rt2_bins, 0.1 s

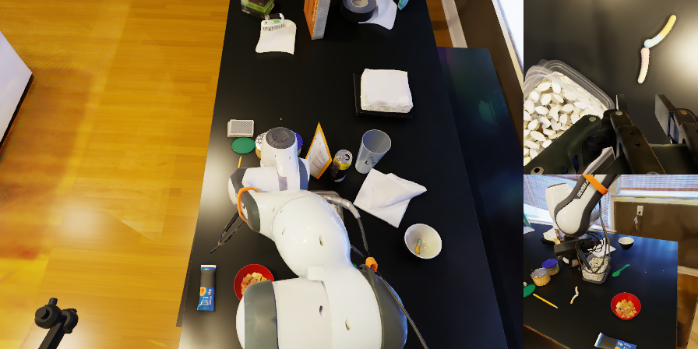R 615 226 126, 0 2 -100, 51 86 1, 32. Camera 183 132 1138, 44 13 -89, 29 -96 0

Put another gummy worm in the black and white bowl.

0 128 133 123 128 128 126 163
